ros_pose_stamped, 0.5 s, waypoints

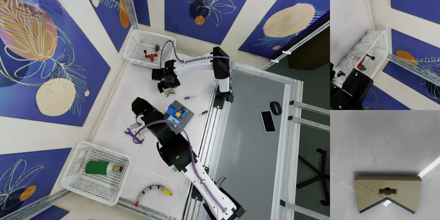R 379 -224 47, -1 -1 -100, -75 -66 1, 92. L 417 15 356, 70 -53 -49, 54 -6 84, 93. Camera 293 115 847, 8 -22 -97, -95 -31 -1
right_pose: {position: {x: 0.3788, y: -0.2236, z: 0.0470}, orientation: {x: 0.912, y: -0.411, z: -0.003, w: 0.005}}
right_gripper: {position: 0.0918}
left_pose: {position: {x: 0.4171, y: 0.0150, z: 0.3559}, orientation: {x: 0.710, y: 0.491, z: 0.159, w: 0.480}}
left_gripper: {position: 0.0926}

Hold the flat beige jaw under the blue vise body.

right_pose: {position: {x: 0.3768, y: -0.2242, z: 0.0204}, orientation: {x: 0.912, y: -0.410, z: -0.004, w: 0.004}}
right_gripper: {position: 0.0929}
left_gripper: {position: 0.0928}
